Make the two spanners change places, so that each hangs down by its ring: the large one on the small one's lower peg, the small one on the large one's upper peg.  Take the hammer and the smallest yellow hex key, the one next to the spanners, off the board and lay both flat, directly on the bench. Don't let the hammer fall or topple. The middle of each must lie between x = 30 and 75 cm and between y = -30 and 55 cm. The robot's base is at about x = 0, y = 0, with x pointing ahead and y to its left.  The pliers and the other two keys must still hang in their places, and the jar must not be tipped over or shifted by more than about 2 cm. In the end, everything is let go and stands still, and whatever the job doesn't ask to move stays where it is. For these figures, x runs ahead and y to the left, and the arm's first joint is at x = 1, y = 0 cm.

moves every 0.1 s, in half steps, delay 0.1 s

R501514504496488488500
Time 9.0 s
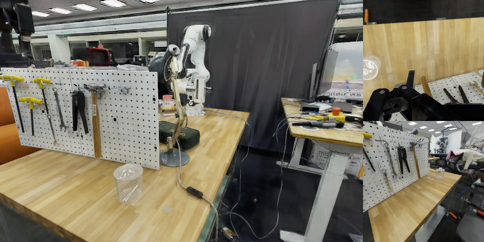C517 R391497380487599502412488547087e366431264

R501528509493476478500
R500540513490464469500
R500546519489458464500
R503548522490456463500
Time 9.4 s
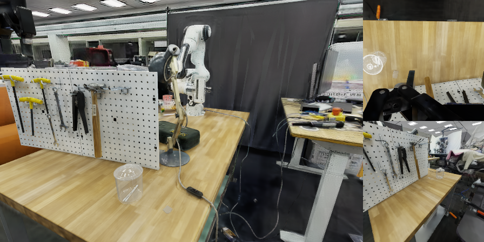C517 R390500381498600497407499538087e366431265

R505546521490456463500
R507544522490456463500
R507544522490456463500
R505544521487456464500
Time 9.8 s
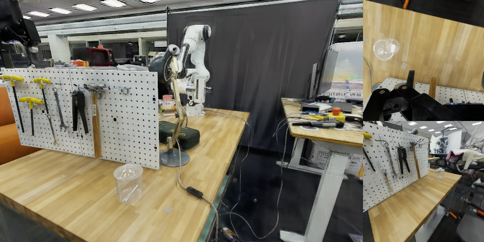C517 R390508383518598492404519518087e365430269

R505544521487454464500
R505544521487454464500
R505542523489454464500
R503542522489454464500
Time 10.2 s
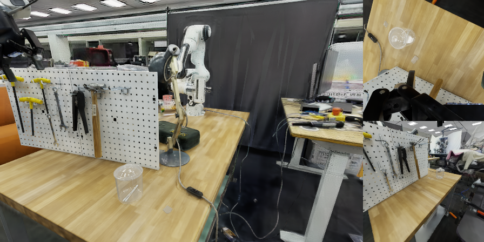C517 R391514385539592492408538495087e365430272

R500542523487456464500
R496542524487456464500
R493542525487456464500
R492542529487456464500
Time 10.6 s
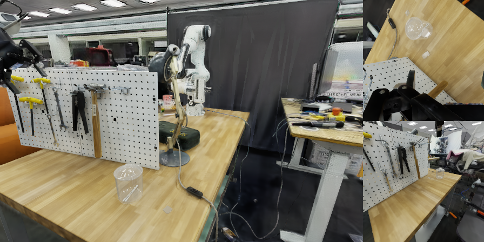C517 R391521388557582496420554474087e364430276

R489544530489456464500
R484544533489458464500
R482546532489460464500
R477546534491460465500
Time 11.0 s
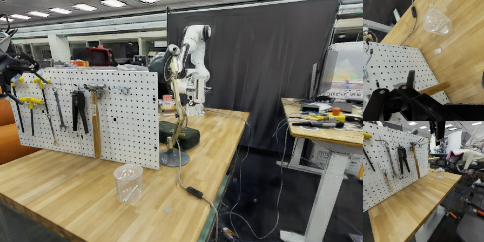C517 R389527392572570505440565453087e364430281

R475546536491460465500
R472546537491460465500
R472546537491462465500
R470544538492462463500
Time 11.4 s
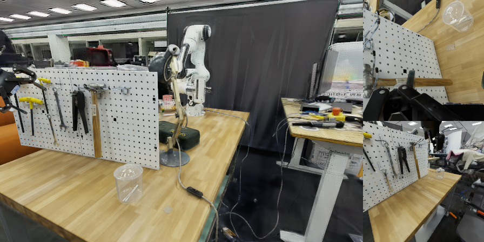C517 R385535397581554520469571436087e365431290

R468542538492464463500
R465544539490464463500
R463544540490464463500
R461544544492462463500
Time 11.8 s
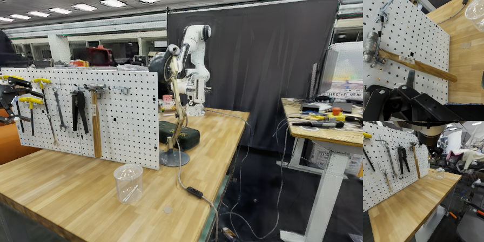C517 R381540402585542533493570429087e366433299

R460544543492462463500
R458542542492462463500
R456540542492462463500
R455538544492462463500
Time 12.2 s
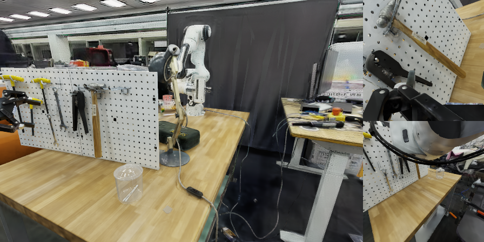C517 R375547409582526551525563427087e367438312

R455538544490462463500
R456536546489462460500
R454534546489462460500
R454534546487462459500
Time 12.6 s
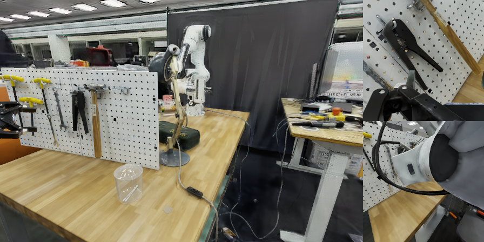C517 R368553414575517564547555431087e367443321

R452532547487462457500
R450528546489462458500
R448528547489460458500
R448526547489460458500
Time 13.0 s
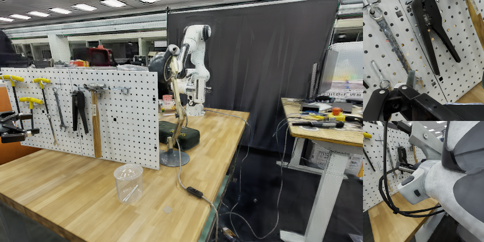C517 R361558420562508578570539440087e365449328

R446526547489462458500
R448522545490464461500
R452518540491468465500
R459514539493474470500
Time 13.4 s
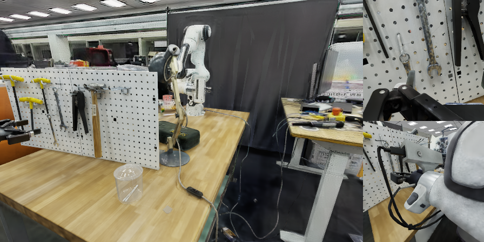C517 R353563427544502590588519457087e364453333

R471508530496482480500
R476508528496486482500
R476508526495486483500
R476508526496488486500
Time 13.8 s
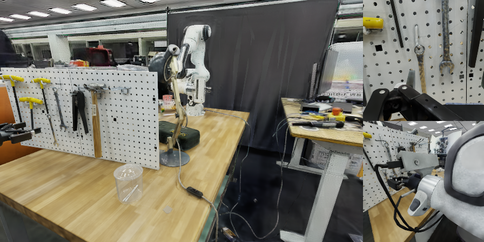C517 R349565429536500593593510465087e364455334

R478510526496488486500
R478510526496488488500
R478510526496488488500
R481510525496490488500
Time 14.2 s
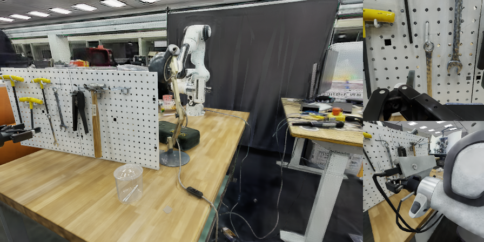C517 R347566431530500595595504470087e363455335

R485506520497492490500
R488504517498496495500
R490504516
R493502514
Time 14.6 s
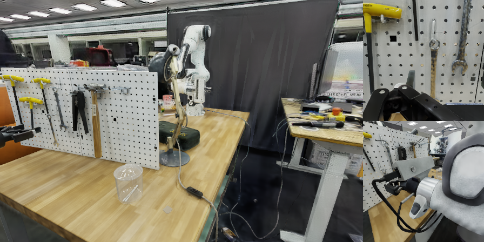C517 R345566432528500596596502472087e363456336

R493502514
R495502513
R496502511
R497502508
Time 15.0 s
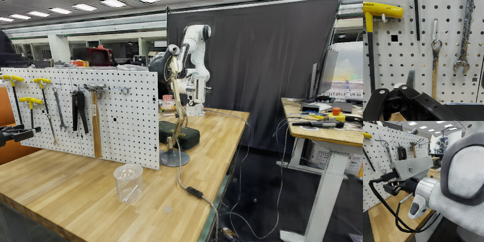C517 R345566433528500596596501472087e363456336

R499502504
hold
hold
hold
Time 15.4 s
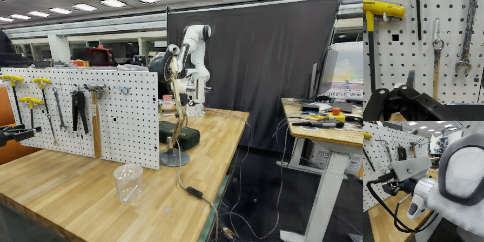C517 R345567434527500596596500473087e363456336

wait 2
R502508520500498500460
R502518537500498500460
R506528557500500500460
R507532564500500500464
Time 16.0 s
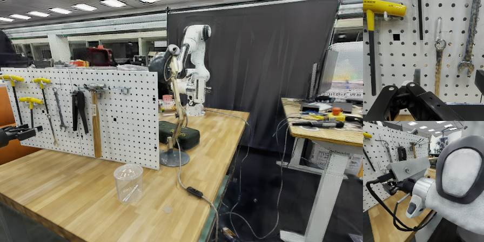C517 R345567436526500597597500474069e363458337

R503530552500502500474
R505524546500502500484
R505516542500502500495
R505510540
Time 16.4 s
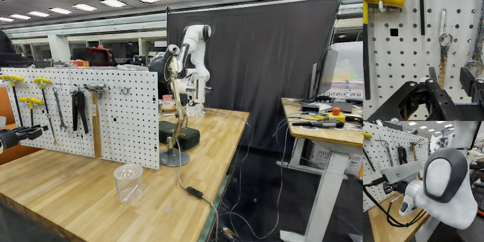C517 R346571445527500596596500473037e363462341

R505506529e490510505
R504504525e489506502
R502502520
R502502520
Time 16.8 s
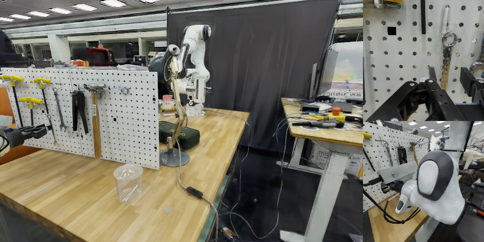C517 R347572449527500596596499473038e363464342

R504502518
R506504519
R506504519
R504504514
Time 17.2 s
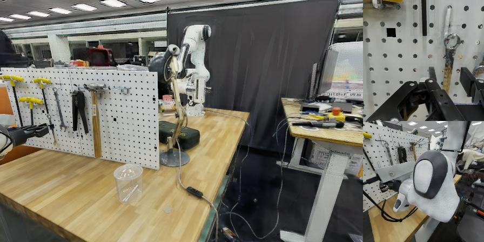C517 R348572451527500596596499473038e362464342

R501504509e492502499
R501504504e492500499
hold
hold
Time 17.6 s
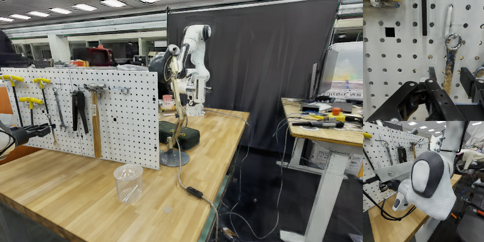C517 R348572453526500596596498474038e362465343

hold
hold
hold
hold
hold
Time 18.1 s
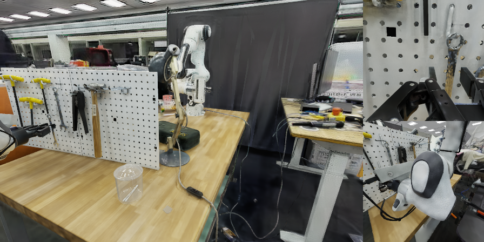C517 R348572453526500597596499474038e362465343

hold
hold
hold
hold
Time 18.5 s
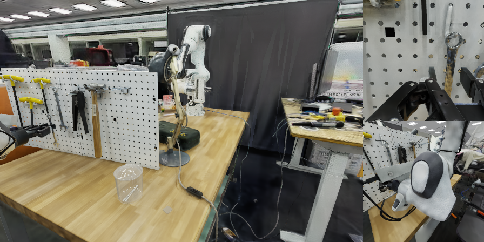C517 R348572453527500596596500473038e361465343

hold
R500498500500500500462
R500498500500500500462
R500498500500498500465
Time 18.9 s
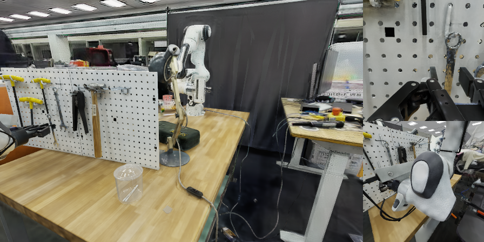C517 R348572453527500596596500473029e361465343

R500498500500498500475
R500498500500498500486
R498498499500498500488
R498498499500498500488
